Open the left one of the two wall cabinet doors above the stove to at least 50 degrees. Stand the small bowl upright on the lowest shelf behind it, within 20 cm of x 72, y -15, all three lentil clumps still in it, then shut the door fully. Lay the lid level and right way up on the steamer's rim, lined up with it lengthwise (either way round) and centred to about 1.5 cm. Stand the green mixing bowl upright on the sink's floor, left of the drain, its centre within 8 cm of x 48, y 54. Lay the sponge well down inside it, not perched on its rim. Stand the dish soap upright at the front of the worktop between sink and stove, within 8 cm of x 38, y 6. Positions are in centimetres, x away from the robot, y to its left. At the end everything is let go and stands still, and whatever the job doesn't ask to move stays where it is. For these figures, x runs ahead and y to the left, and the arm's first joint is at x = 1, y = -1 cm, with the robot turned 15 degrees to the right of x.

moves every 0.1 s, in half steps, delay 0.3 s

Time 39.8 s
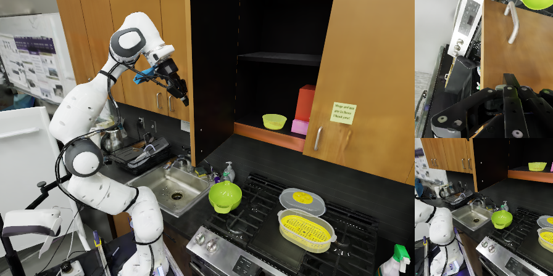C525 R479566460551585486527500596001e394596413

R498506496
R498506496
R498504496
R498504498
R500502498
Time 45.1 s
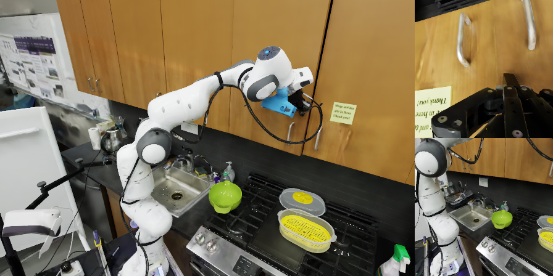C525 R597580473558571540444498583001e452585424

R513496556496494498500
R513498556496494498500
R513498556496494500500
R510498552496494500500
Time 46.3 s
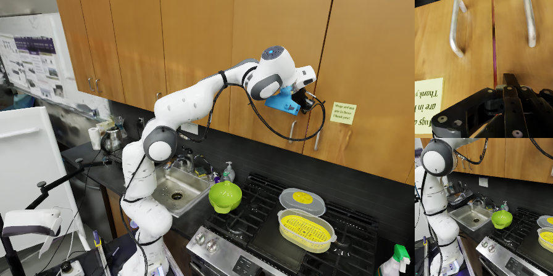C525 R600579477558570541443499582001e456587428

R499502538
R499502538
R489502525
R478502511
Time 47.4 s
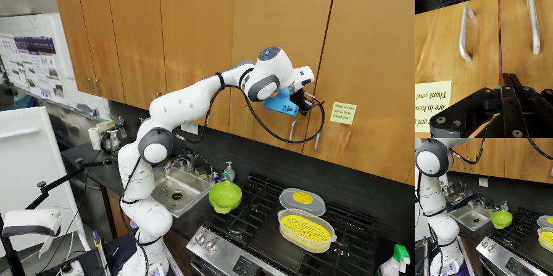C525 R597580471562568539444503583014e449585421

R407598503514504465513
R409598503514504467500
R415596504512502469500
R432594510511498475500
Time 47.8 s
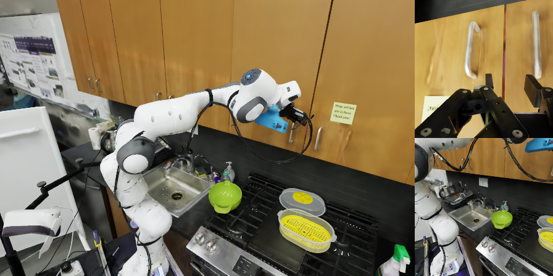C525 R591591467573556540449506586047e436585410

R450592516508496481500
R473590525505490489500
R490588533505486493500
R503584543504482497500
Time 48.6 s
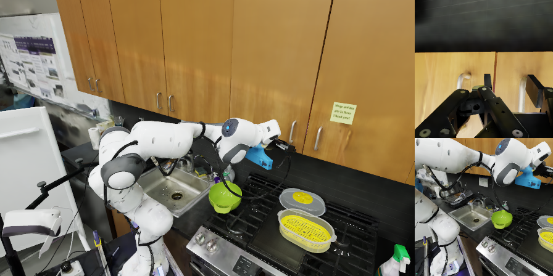C525 R587618468578543546447506585047e433588398

R522580549504480498500
R522576551506480499500
R522572551508480499500
R522570551508478499500
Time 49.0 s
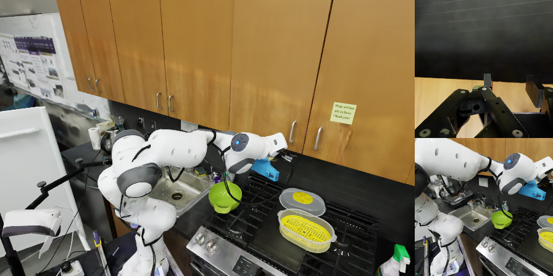C525 R592633472573544551441504581047e445591393

R522570553510478499500
R524570553510478499500
R523570555510478497500
R527570558508478499500
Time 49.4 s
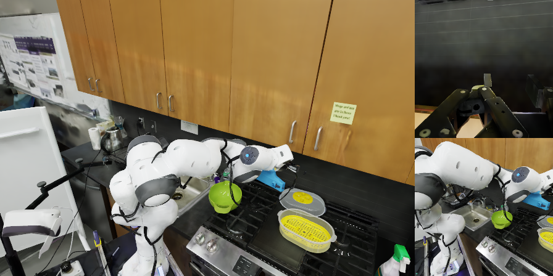C525 R597646475569546557435503576047e458595389

R529570560508478499500
R534566565504478500500
R538564569502478502500
R541562574498478504500
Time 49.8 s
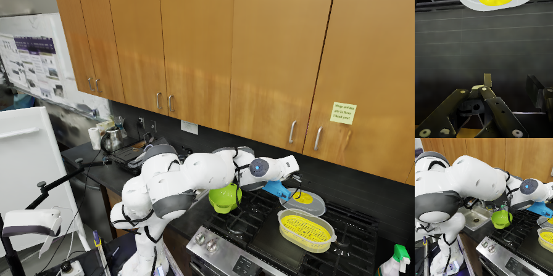C525 R602659478563547562430500572047e470602386

R545562574493478505500
R549562575491480505500
R551562575489480507500
R551564577489480507500
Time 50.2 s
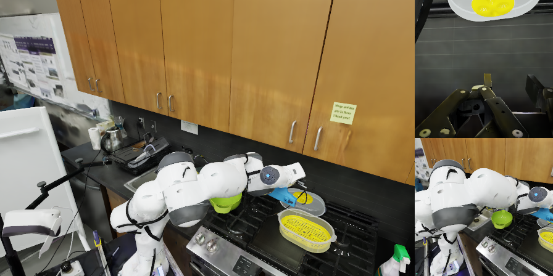C525 R608669484557550565425499566047e481608387

R551566575489480507500
R553568575489482507500
R554572573489482507500
R555574575489482509500
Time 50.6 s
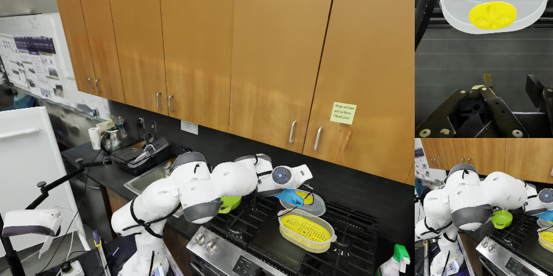C525 R616679490550557565421500561047e490612395

R552570573489482509500
R541554563493486505500
R535548557493488505500
R530544552495490505500
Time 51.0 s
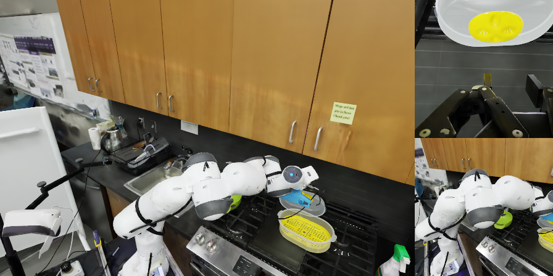C525 R623689496543564564417500556047e498617402

R526540548493490505500
R522536547496492503500
R517530544498494504500
R513528542498494504500
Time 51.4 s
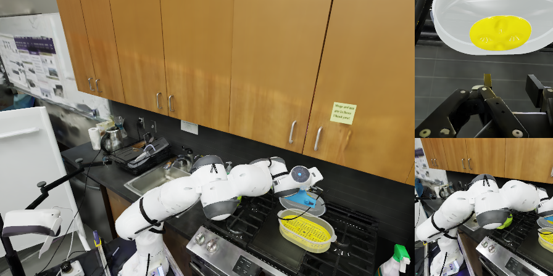C525 R628694500539567563415500552047e504623408

R509526539498494504500
R510526537496494503500
R509526539496496503500
R509526539496496503500
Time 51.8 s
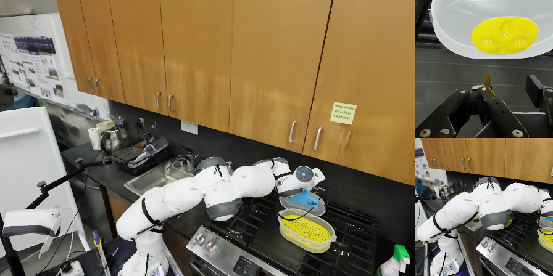C525 R631697502537568563414500551047e506626411

R505524539
R502522536
R500518532
R498516530
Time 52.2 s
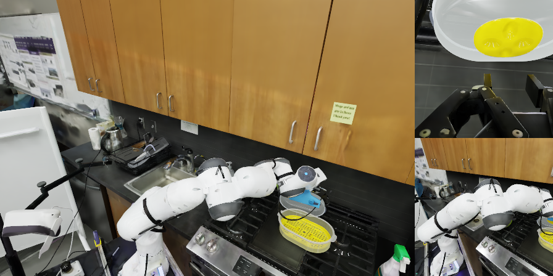C525 R632699503535570562413500549047e508628412

R497514528
R494514530
R495512528
R498508520
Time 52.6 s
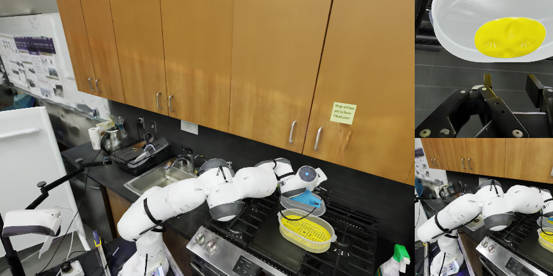C525 R633700504535570562413500549047e508629414

R501504508
hold
R501498494
R498498496
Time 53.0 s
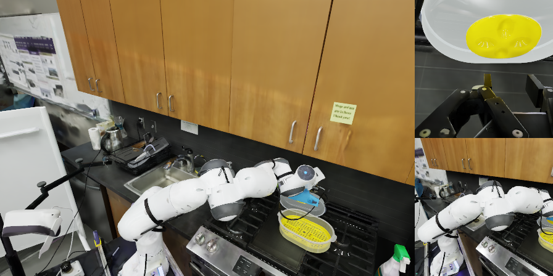C525 R632701508534571562413499548047e509631415

R496498498
R496498498
R496498498
R496498498
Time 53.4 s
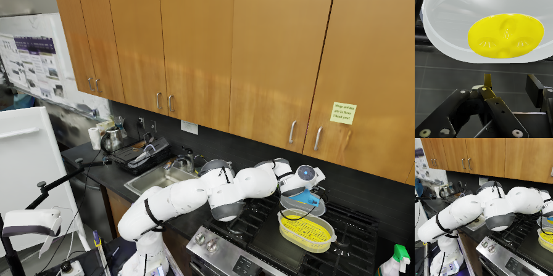C525 R633701507534570562413499549047e509631415

R496498498
R496498498
R496498498
R496498500
R496498500
R496498500
R496498500
R496498500
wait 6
R503514504
R505530509
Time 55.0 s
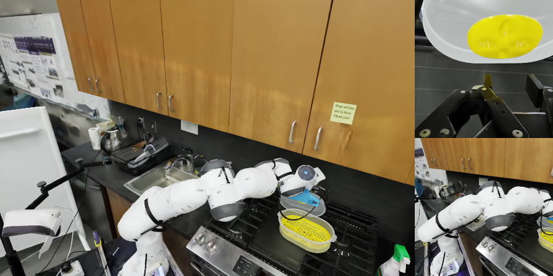C525 R632701507534571562413499549047e509631415

R508548513
R514560516
R520554517
R524552517
R528542518503502494500
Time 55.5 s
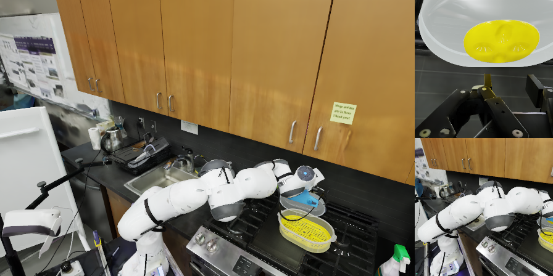C525 R631705507532572562412499548047e510632415

R532538516503502494500
R532528516503502492500
R531526514503502492500
R531526512503502492500
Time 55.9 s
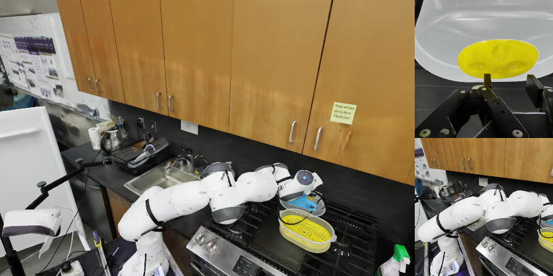C525 R630711508531572562412498547047e511634415

R529528512503502492500
R529524512503504492500
R529524512503504492500
R529526512503502492500
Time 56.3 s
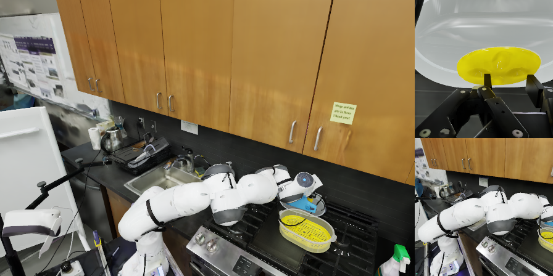C525 R630713508531572562412497547047e512636415

R527522511503502492500
R529518512503502492500
R527516511503502494500
R527516511503502494500
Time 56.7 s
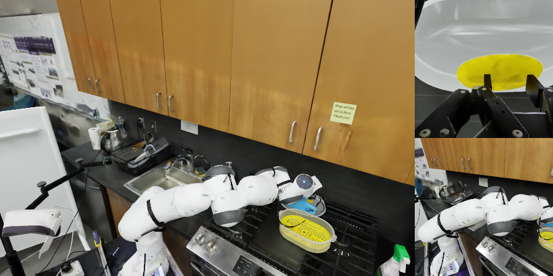C525 R631715509531572562412498547047e512637415

R525516511503502494500
R525516511501502494500
R521516511501502494500
R515514508
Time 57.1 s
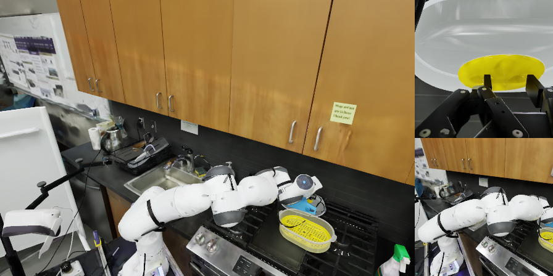C525 R631715509531572562412498547047e513638416

R510506503
R502506498
R498506496
R497506496
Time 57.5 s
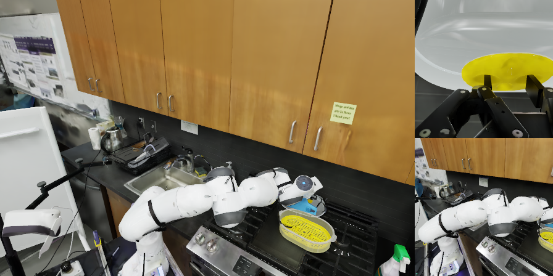C525 R634717510534570562412500548047e514641417

R497506496
R497506496500500502460
R498506498500500502460
R496506498500500502460
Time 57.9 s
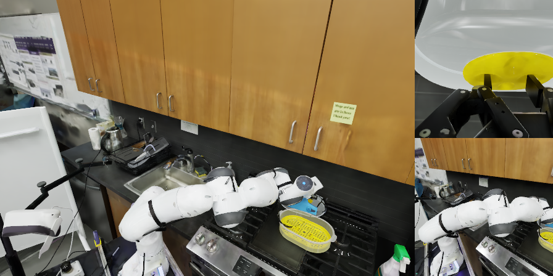C525 R634717510534570562412500548047e514641418

R492506503500498502468
R492506499500500502478
R492506499500500502478
R492506499500500502478
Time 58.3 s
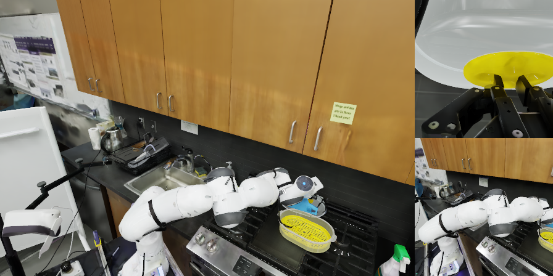C525 R635716510535570562412501548023e514641418

R492506499
R492506499
R492506499
R492506499
R492506499
R492492499
R492476499
R492442499502500500490
R492410499504500500490
R489378491508500499490
R484356480508502499490
R473366458506504501490
R459386443502506502490
